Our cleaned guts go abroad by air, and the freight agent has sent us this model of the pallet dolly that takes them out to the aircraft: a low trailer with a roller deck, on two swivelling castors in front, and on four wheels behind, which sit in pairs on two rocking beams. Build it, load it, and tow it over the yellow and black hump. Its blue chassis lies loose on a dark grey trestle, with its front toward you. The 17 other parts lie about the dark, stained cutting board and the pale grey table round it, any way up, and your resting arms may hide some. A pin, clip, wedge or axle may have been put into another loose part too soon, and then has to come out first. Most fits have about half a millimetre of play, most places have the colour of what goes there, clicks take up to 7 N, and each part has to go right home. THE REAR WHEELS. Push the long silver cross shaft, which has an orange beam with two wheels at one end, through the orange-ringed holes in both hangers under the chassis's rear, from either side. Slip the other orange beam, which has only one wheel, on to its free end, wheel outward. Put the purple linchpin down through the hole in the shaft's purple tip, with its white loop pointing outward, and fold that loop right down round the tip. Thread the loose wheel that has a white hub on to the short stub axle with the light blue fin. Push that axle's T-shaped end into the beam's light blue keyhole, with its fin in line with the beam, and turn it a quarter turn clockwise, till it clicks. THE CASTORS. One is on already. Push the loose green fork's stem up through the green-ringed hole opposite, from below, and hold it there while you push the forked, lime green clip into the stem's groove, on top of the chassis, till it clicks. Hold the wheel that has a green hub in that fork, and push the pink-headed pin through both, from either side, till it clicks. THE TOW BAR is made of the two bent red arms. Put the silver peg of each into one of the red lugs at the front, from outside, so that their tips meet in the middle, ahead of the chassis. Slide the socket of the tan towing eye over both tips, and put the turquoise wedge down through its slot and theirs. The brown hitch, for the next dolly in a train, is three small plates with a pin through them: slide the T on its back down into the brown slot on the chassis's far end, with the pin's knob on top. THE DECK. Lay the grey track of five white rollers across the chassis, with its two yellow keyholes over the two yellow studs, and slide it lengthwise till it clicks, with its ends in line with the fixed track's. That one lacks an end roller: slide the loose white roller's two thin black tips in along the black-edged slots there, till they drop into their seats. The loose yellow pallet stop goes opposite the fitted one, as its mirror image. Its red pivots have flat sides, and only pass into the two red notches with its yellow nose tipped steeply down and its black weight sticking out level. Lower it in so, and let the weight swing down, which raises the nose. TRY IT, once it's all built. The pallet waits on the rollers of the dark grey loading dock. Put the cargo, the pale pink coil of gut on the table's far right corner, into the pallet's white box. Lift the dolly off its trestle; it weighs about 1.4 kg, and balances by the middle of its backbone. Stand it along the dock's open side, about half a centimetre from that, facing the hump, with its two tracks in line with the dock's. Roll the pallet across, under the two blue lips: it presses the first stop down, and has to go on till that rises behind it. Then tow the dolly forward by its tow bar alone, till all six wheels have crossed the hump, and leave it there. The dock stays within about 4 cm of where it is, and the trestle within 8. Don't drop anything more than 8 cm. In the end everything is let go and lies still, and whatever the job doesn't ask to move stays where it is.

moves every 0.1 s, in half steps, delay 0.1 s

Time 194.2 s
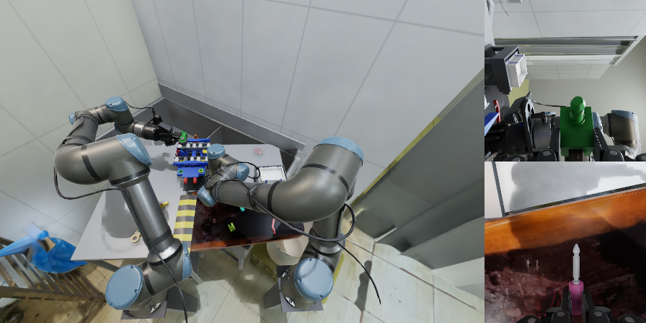C551 R475725371500599489600500498013 L431659414598500478500400500032

R491440515506520511490
R485416523512536518490
R469386541515562534490
R459380548516578546490
